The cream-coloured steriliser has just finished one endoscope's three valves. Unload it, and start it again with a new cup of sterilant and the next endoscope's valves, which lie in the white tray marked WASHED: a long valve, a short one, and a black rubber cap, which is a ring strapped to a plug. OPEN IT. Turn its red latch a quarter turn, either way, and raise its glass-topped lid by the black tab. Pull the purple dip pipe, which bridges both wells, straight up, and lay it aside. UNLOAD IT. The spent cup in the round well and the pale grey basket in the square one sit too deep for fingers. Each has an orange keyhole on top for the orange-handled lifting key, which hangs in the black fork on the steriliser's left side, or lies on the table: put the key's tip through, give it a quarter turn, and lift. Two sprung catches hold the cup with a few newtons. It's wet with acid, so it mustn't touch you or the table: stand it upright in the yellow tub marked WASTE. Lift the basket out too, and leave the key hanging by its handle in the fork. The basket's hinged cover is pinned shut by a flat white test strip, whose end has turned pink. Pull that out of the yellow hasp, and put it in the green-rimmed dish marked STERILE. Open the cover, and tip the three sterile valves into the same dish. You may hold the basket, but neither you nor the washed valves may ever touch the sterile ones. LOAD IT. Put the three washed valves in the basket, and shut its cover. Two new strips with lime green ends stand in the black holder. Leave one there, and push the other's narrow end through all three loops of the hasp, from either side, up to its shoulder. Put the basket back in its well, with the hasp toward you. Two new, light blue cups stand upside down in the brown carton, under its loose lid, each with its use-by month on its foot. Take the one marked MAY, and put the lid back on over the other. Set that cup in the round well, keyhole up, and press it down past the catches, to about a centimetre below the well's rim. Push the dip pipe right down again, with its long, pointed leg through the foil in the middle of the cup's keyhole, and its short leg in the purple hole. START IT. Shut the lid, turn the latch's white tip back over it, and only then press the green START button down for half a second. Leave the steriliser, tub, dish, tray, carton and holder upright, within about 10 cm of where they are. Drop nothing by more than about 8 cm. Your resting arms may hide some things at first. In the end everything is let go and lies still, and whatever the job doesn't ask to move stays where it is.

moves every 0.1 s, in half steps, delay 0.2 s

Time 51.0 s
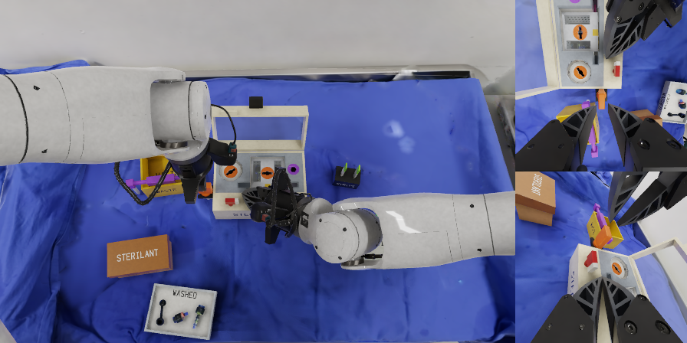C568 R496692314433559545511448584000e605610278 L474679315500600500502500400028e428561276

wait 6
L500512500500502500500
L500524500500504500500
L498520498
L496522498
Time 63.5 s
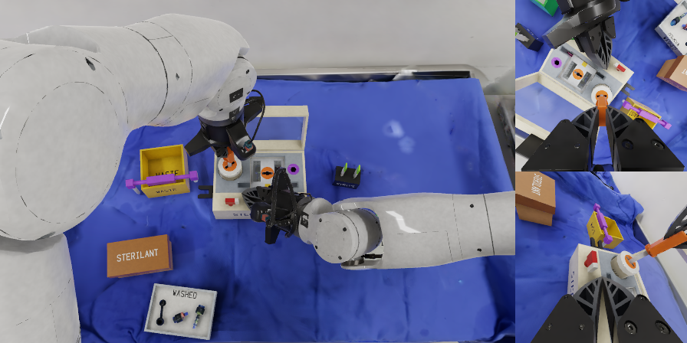C568 R496692315433559545511448584000e605610278 L487668327500600499420500440012e465548273

L479444506
L477456506
L480468504
L488484501
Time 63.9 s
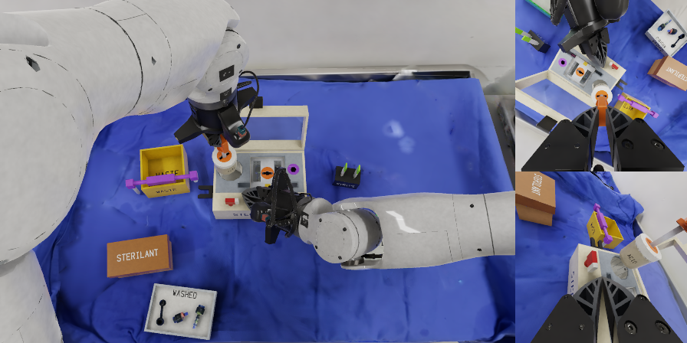C568 R496692315433559545511448584000e605610278 L484658328500600500420500440012e463544269

L494494499
hold
hold
L498496502
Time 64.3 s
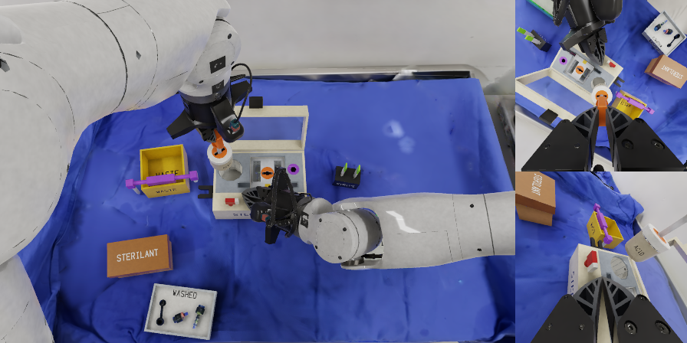C568 R496692315433559545511448584000e605610278 L483657328501600500420500440012e460543268

L498498502
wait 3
L460504514502482500490e482504504
L370518534502440500490e440512514
L294538530500408502490e408522519
L317542506498424502490e418522514
L417526490496466500490e461512506
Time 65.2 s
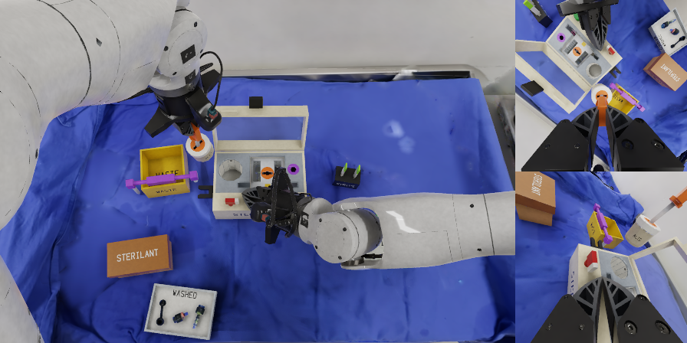C568 R496692315433559545511448584000e605610278 L460659334499600502448501415012e454544269

L486508495498492498490
L504502498
hold
hold
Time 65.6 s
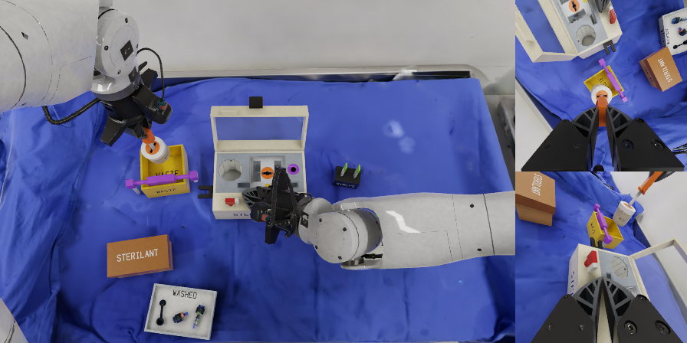C568 R496692315433559545511448584000e605610278 L449662333499600501461500408012e446546271

hold
hold
hold
hold
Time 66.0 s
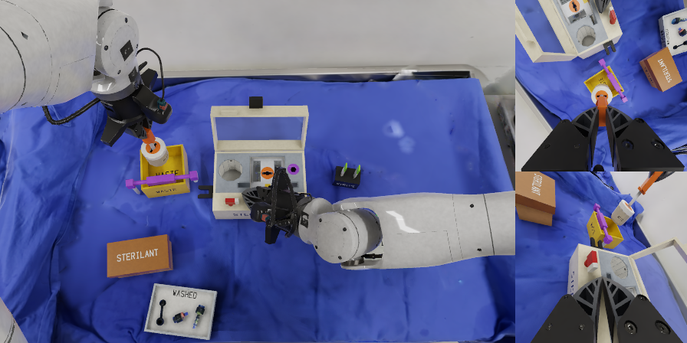C568 R496692315433559545511448584000e605610278 L449662333499600500461500408012e446546271

hold
hold
hold
hold
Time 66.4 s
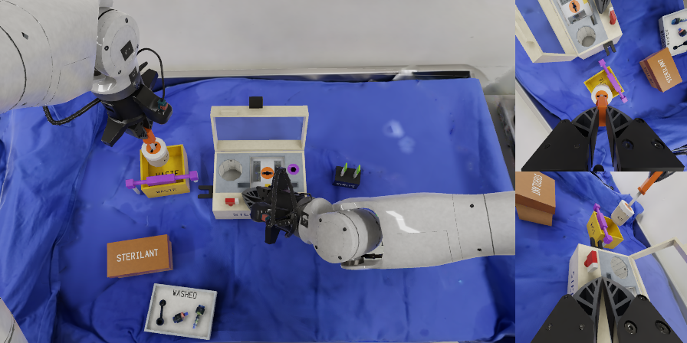C568 R496692315433559545511448584000e605610278 L449662333499600500461500408012e446546271

hold
hold
hold
hold
hold
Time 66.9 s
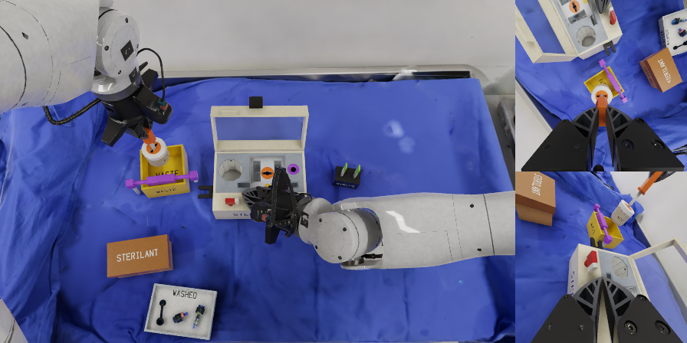C568 R496692315433559545511448584000e605610278 L449662333499600500461500408012e446546271

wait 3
L500512500
L500524498
L498524496
L496524498
L496528500
L494530499
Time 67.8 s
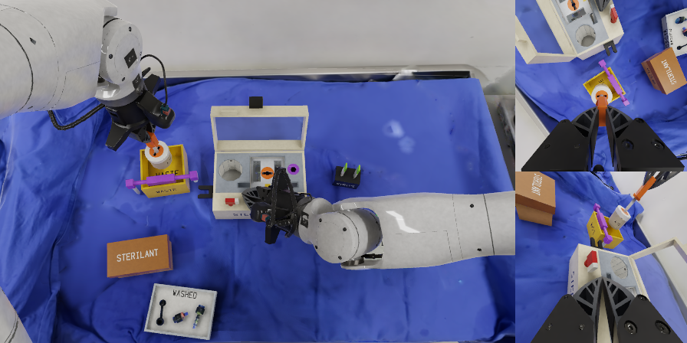C568 R496692315433559545511448584000e605610278 L450667332500600501461500408012e446548273

L494530499
L494522501
L494522501
L494524501
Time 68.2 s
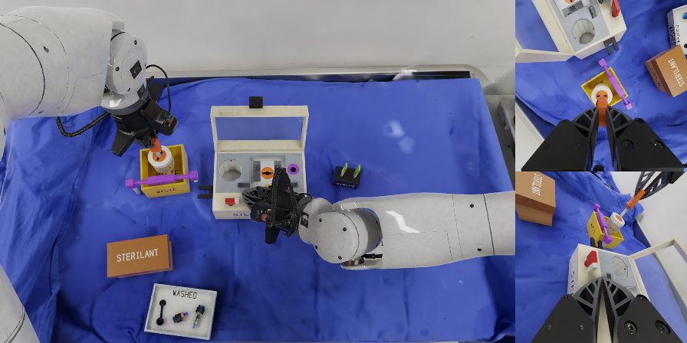C568 R496692315433559545511448584000e605610278 L450672332500600500461500408012e446551275

L494528499
L496526500
L494522501
L494520501
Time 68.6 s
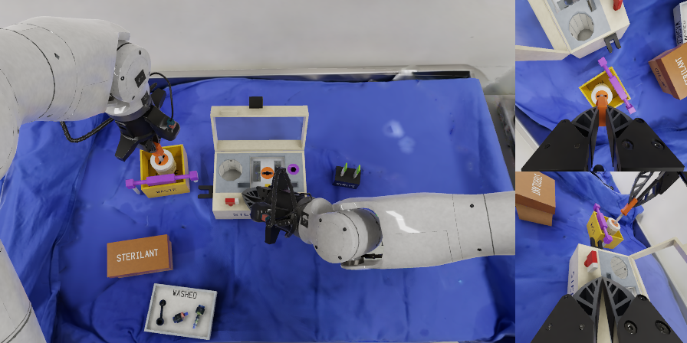C568 R496692315433559545511448584000e605610278 L450677332500600500461500408012e446553277

L494520501
L494518499
L494516501
L494514501
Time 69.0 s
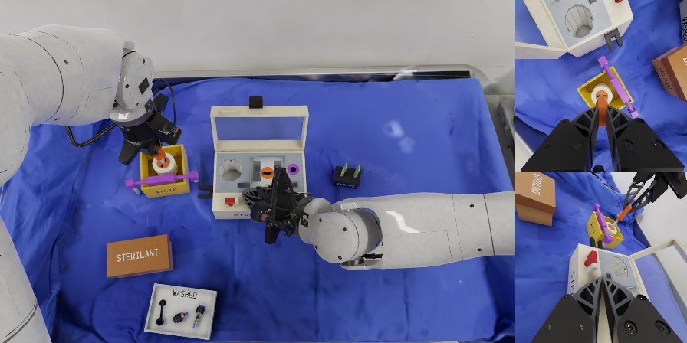C568 R496692315433559545511448584000e605610278 L450681332500600500461500408012e447556279

L496514500
L496512500
L494510501
L494510501
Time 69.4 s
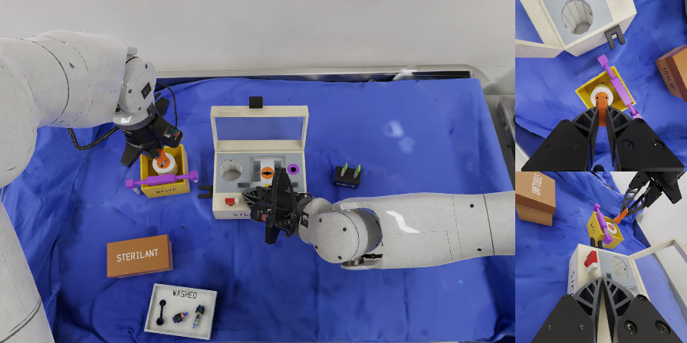C568 R496692315433559545511448584000e605610278 L450684332500600500461500408012e447557280

L496508502
L494506499
L494506501
L494508501
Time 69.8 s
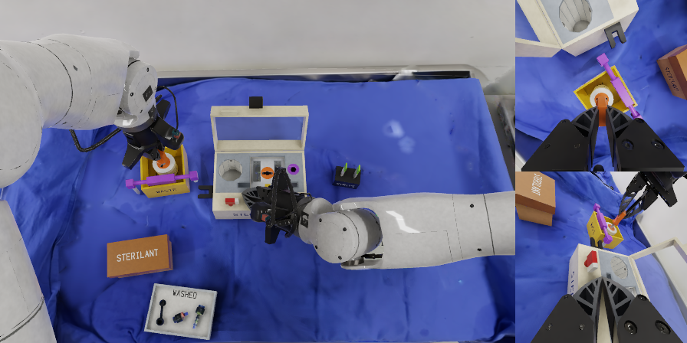C568 R496692315433559545511448584000e605610278 L450685332500600500461500408012e447559281

L494506501
L494506499
L496506502
L496506500
